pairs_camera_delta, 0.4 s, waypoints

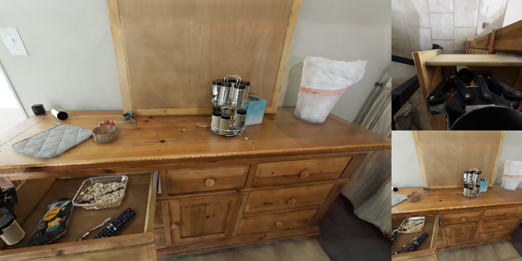R -602 296 497, -4 89 46, -16 -46 87, 44. Camera 369, 5 -88 -48

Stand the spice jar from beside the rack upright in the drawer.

position x=+2 y=+14 z=+11 rotation rx=+1.1 ry=+0.4 rz=+0.5 grip=-40
